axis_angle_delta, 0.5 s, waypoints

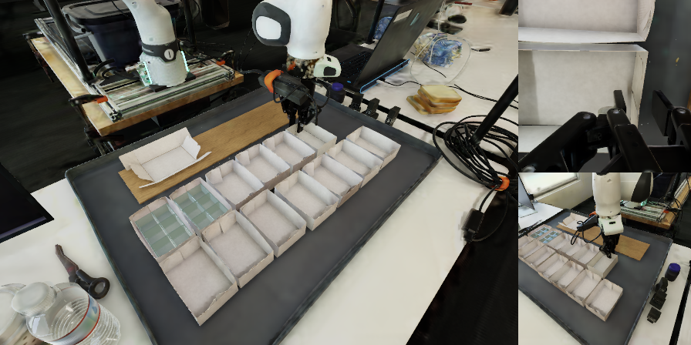R 526 141 23, 0 0 -100, -100 -1 0, 30. Camera 919 -362 469, -52 47 -72, 66 75 1

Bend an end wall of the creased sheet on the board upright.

position: -2.5 -5.8 5.0; rotation: 0.01 0.01 -1.00 17.0; gripper: 3.8
